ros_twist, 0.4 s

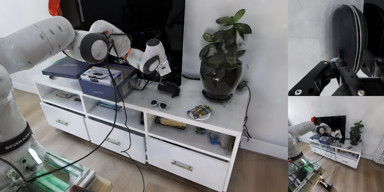R 846 -177 84, 45 -2 -89, 89 -3 45, 38. Camera -187 -624 700, 72 44 -54, 48 -87 -7

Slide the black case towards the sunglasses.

twist: {linear: {x: -0.017, y: 0.001, z: -0.011}, angular: {x: 0.00, y: 0.06, z: 0.00}}
gripper: {position: 0.038}
